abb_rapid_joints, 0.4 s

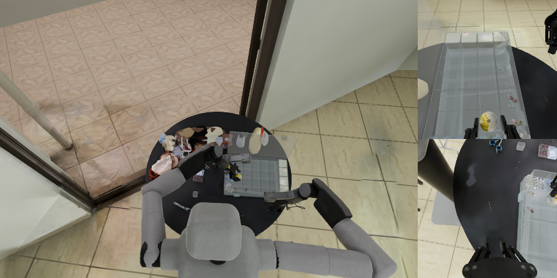R joints 48 101 -65 -121 34 5 63, 254 -260 135, 0 51 -86, 100 6 3, 18. L joints -65 14 74 -74 -19 40 -59, 437 -126 96, -6 -56 -83, -99 11 0, 45. Camera -106 22 1327, 53 1 -85, 1 -100 -1
T_ROB_R: MoveAbsJ [48.1,101.4,-65.3,-121.4,33.6,5.1,63.0], vmax, fine, tool0;
T_ROB_R: g_MoveTo 18.4;
T_ROB_L: MoveAbsJ [-64.7,13.6,73.5,-74.0,-19.4,40.2,-58.9], vmax, fine, tool0;
T_ROB_L: g_MoveTo 45.1;

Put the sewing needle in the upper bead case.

T_ROB_R: MoveAbsJ [47.2,86.6,-63.0,-130.4,19.0,27.0,63.8], vmax, fine, tool0;
T_ROB_R: g_MoveTo 18.1;
T_ROB_L: MoveAbsJ [-67.6,14.9,74.3,-76.2,-22.3,42.0,-58.8], vmax, fine, tool0;
T_ROB_L: g_MoveTo 45.0;
